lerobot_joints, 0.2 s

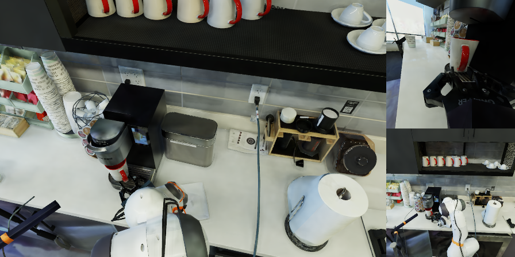R joints 30 28 -2 -132 147 115 5, 532 407 66, 53 84 -14, 85 -52 10, 45. Camera 94 3 1029, 63 16 -76, 25 -97 1
{"j1.pos": 29.9, "j2.pos": 27.5, "j3.pos": -2.2, "j4.pos": -131.6, "j5.pos": 147.0, "j6.pos": 115.5, "j7.pos": 4.5, "grip.pos": 52}

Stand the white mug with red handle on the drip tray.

{"j1.pos": 30.4, "j2.pos": 26.6, "j3.pos": -2.4, "j4.pos": -131.7, "j5.pos": 147.2, "j6.pos": 116.3, "j7.pos": 4.8, "grip.pos": 51}
